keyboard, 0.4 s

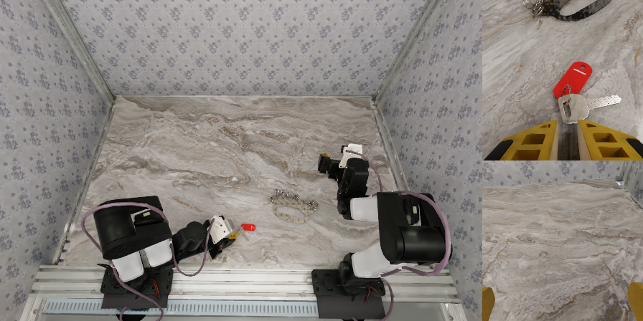R 334 782 496, 14 38 91, 99 -1 -14, 93. L -30 860 264, 77 48 42, 47 1 -88, 11. Camera 871, 0 85 53, 100 0 0

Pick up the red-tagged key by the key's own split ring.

L> f1 x1
